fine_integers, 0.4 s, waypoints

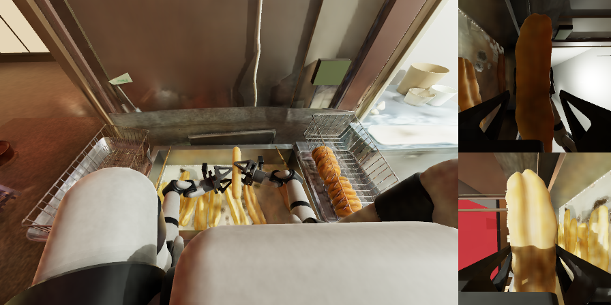R 520 34 242, 44 90 -1, -1 0 -100, 67. L 480 62 244, 43 -90 0, -1 0 100, 89. Base. Camera 63 63 841, 68 0 -73, -1 -100 -2
52029,3363,24241,-15443,3679,-3503,6684,47985,6245,24437,15430,3412,3506,8897,0,0,0

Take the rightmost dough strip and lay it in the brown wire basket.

52025,3379,24223,-15442,3680,-3494,6419,47760,4797,24430,15413,3437,3493,8897,-4,0,0
